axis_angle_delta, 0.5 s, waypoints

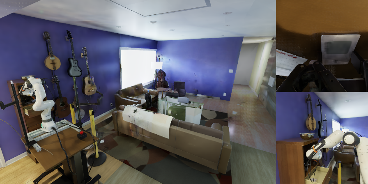R 676 -2 236, 47 17 -86, -33 94 1, 54. Camera -2014 610 1016, 56 -78 -28, -81 -58 0

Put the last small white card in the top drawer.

position: -0.1 0.2 1.6; rotation: -0.02 -1.00 0.05 1.3; gripper: 5.4
